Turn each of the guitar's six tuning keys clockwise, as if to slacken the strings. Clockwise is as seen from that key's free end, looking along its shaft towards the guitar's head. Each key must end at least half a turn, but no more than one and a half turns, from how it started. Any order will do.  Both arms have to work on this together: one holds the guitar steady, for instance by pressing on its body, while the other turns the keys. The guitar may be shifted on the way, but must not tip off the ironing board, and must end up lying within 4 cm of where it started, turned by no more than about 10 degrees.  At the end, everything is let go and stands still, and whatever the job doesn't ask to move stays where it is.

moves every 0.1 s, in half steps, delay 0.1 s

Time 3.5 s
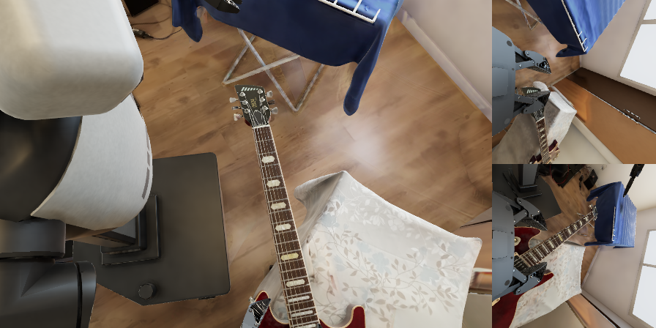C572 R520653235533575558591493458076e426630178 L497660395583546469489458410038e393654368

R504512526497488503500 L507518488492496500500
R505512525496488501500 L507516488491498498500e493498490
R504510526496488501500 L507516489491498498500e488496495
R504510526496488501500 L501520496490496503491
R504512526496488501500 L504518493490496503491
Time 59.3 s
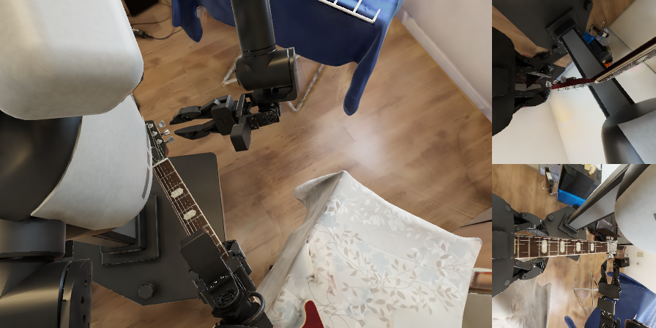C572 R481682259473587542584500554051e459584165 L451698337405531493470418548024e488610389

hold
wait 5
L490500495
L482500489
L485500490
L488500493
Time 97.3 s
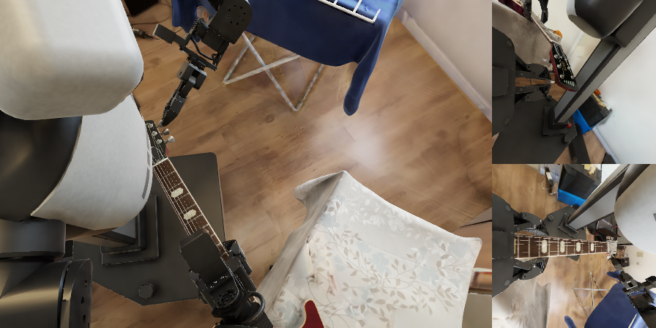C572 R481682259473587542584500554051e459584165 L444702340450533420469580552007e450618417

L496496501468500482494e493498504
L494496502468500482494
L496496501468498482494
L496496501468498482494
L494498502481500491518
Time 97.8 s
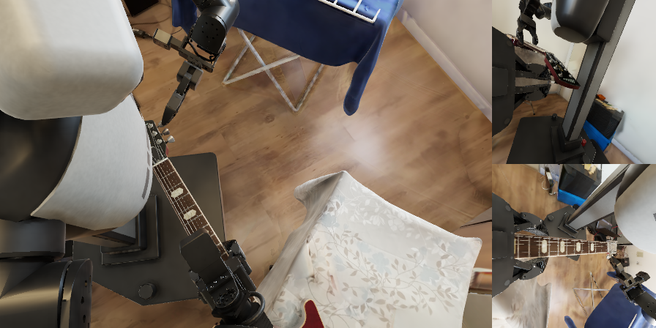C572 R481682259473587542584500554051e459584165 L444702340454517413486596526007e447619417

L494498502494500500518
L498498501499500502515
L501500502501500502507
hold
hold
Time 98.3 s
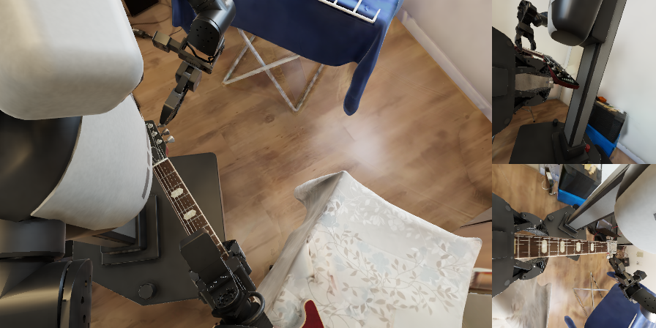C572 R481682259473587542584500554051e459584165 L443702340454515412486596524024e447619417

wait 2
L511496507502498501500
L519492515507498502500
L527492519509498503500
L533476528519492507500
L536460535528488510500
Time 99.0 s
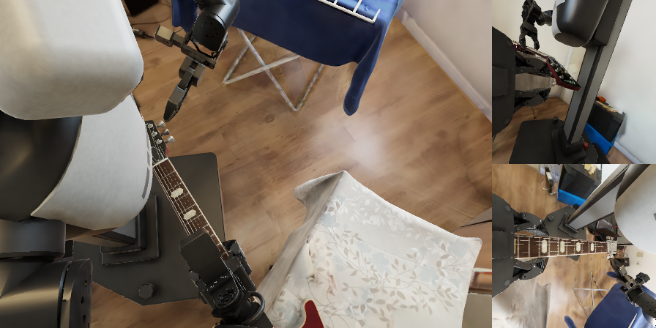C572 R481682259473587542584500554051e459584165 L447699344456519413480593531024e446615419

L534444538532486509500
L529436533534488509500
L520428532536488508500
L515424531535488506500
L509416529533488507500
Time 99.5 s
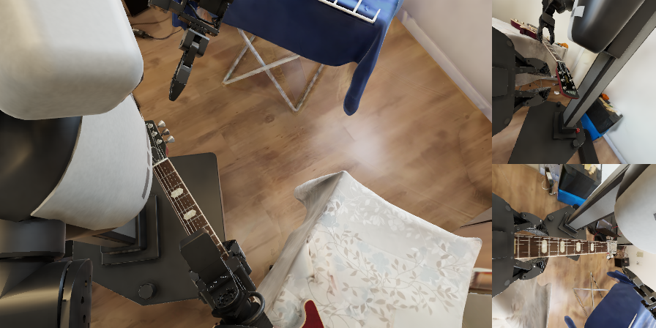C572 R481682259473587542584500554051e459584165 L453683352462542418466577555024e437603425

L503410524531490505500
L492410515523494506500e421458509
L488410510516496504500e422466504
L489446505509498502500e448480501
L494486502
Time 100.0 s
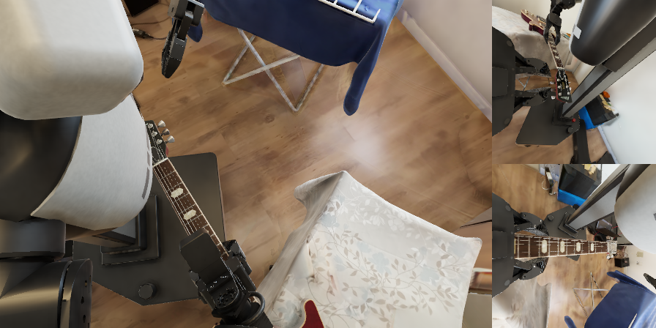C572 R481682259473587542584500554051e459584165 L452665355465554424461565565024e424594427

L498500499
hold
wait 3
R502500501
R507498504500502500490
R510498505
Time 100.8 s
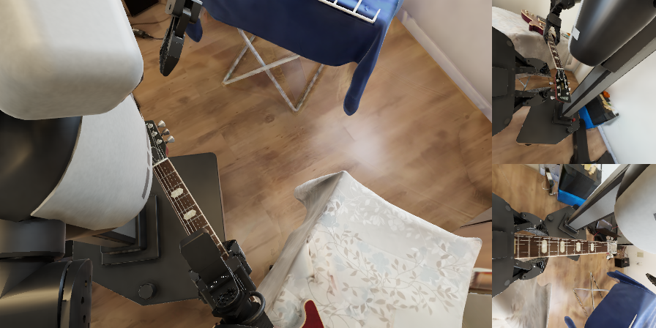C572 R481682259472587541584501554051e458587165 L452665355465554424461565565024e422593427

R517498509502504499490
R523498514501506498490
R527498515501508498490
R530498516501508498490
R534498517501508496490
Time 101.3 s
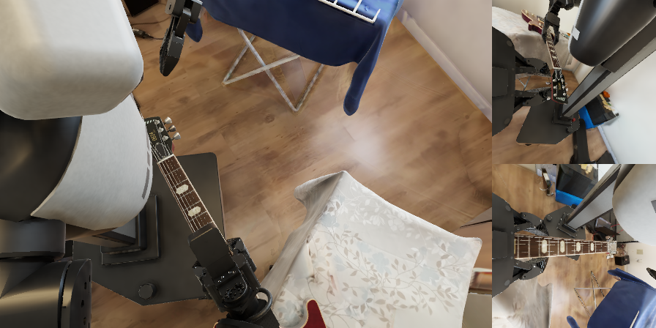C572 R483682261472586542586503551051e456596165 L452665355465554424461565565024e422593427

R536496516503508495490
R536496516503508495490
R536496514501508496490
R536496514501508496490
R535496513503506495490
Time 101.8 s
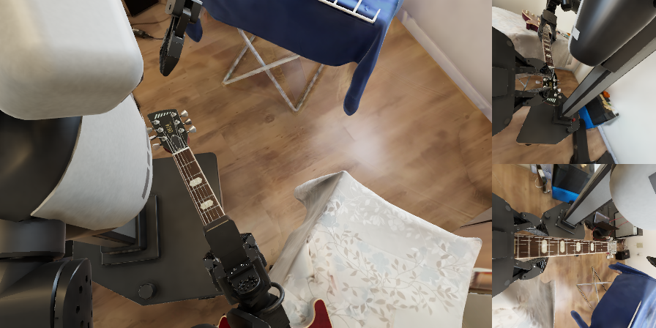C572 R489682264475587544589503545051e455608167 L452665355465554424461565565024e422593427

R535496513503506495490
R537496512501508496490
R538496514501508496490
R537496512501508496490
R537496512501508496490
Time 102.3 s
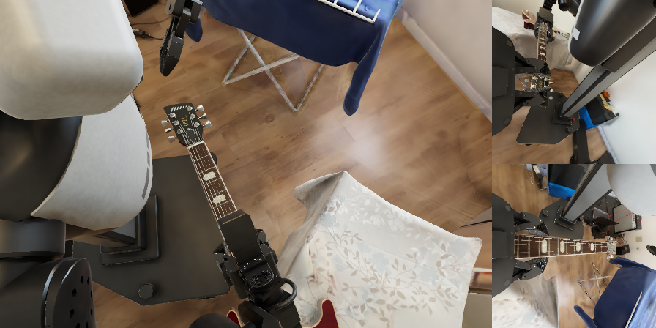C572 R495682266478586545592503540051e457615170 L452665355465554424461565565024e422593427

R537496512501506496490
R536496510501506496490
R536496510501508496490
R536496510501508496490
R536496510501508496490
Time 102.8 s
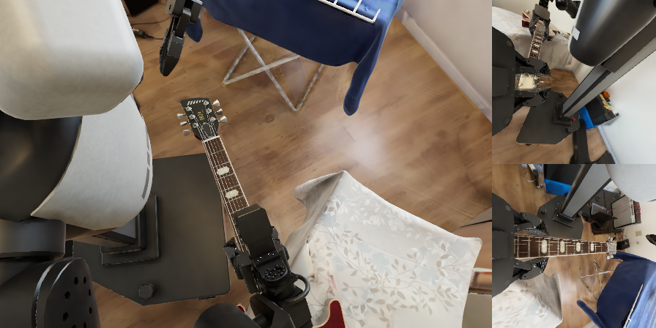C572 R500682268480586546594503535051e459620173 L452665355465554424461565565024e422593427

R538496509501508496490
R538496509501508496490
R538496508501508496490
R538496508501508496490
R538494508501508496490
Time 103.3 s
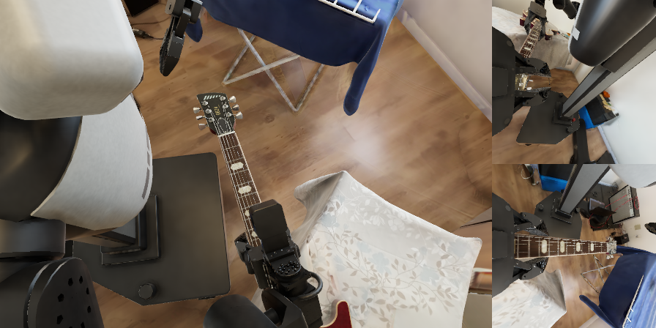C572 R506682270483586547595503530051e462624176 L452665355465554424461565565024e422593427

R538494508501506496490
R538494508501506496490e511520517
R540494507501508496490e510520518
R540494507501508496490
R539494505500508494490
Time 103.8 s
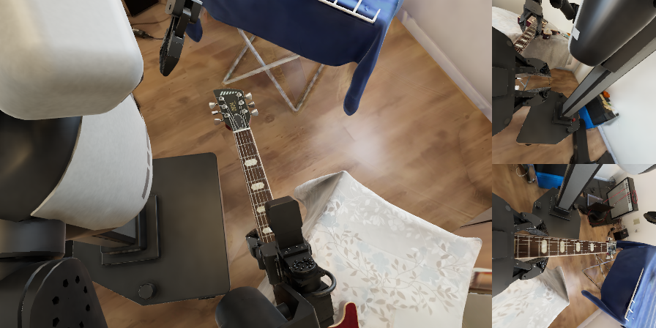C572 R512682272485586548597503524051e464628179 L452665355465554424461565565024e422593427

R537494504500508494490
R537494504501508496490
R533494505501506496490
R528494504499504496490
R523494501
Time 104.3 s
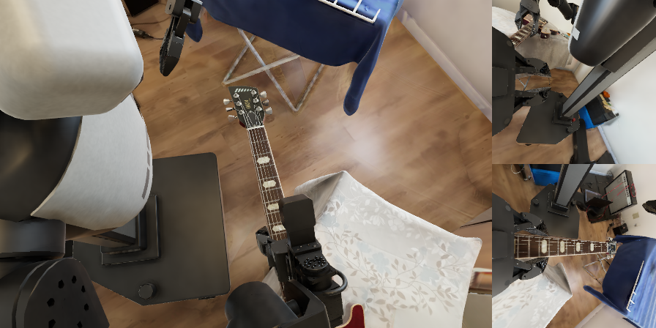C572 R517682273488587548598503520051e467629181 L452665355465554424461565565024e422593427

R520494503501504496490
R517494501501502496517
R515494500501502496517
R515494500501502496515
R506498500501502498507
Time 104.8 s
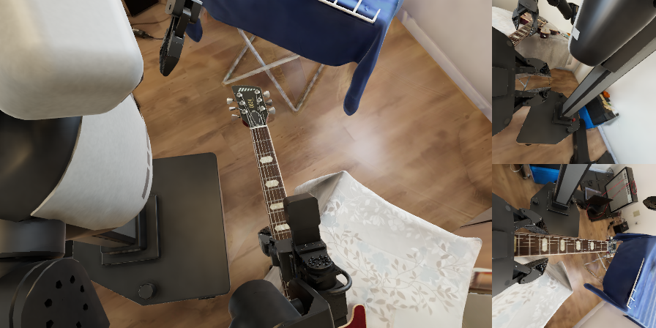C572 R519681273489587549598501519065e467629182 L452665355465554424461565565024e422593427

R504498501
hold
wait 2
R502484493
R504470484
R507458473
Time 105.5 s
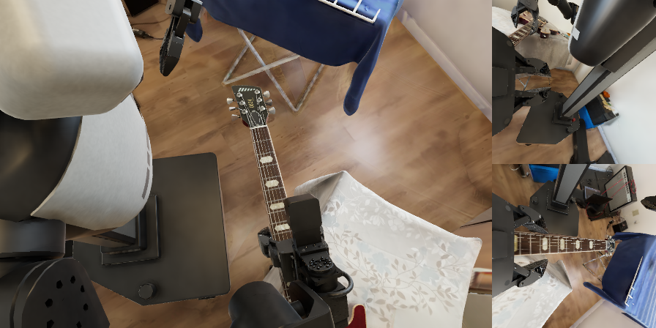C572 R519678272490586550598501519067e467628181 L452665355465554424461565565024e422593427

R510450470
R510452472
R509458474
R506476484
R504492493
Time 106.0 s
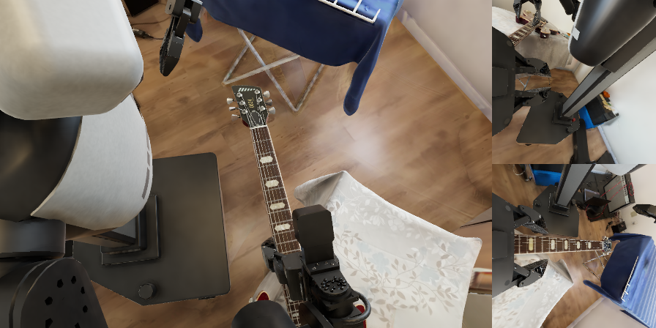C572 R521668266491586549598500518067e467624178 L452665355465554424461565565024e422593427

hold
hold
hold
hold
hold
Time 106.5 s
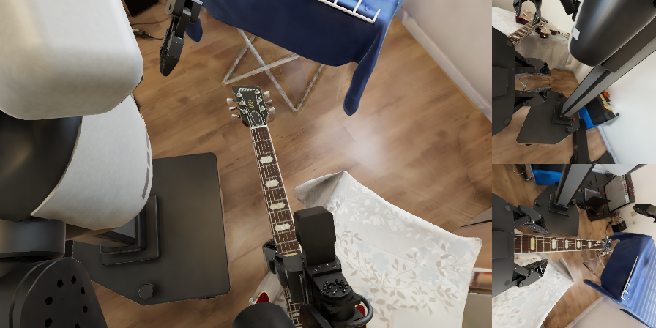C572 R521668265491586549598500518067e467623178 L452665355465554424461565565024e422593427

hold
hold
hold
hold
hold
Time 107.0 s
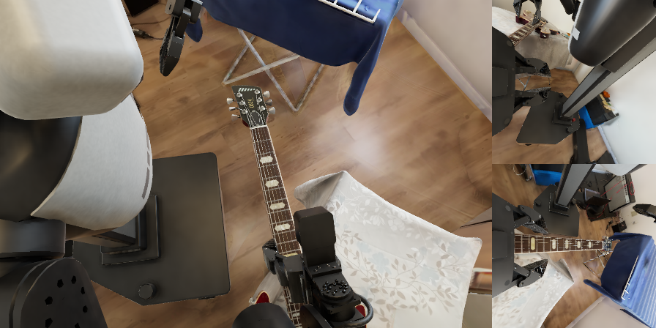C572 R521668265491586549598500518067e467623178 L452665355465554424461565565024e422593427

hold
hold
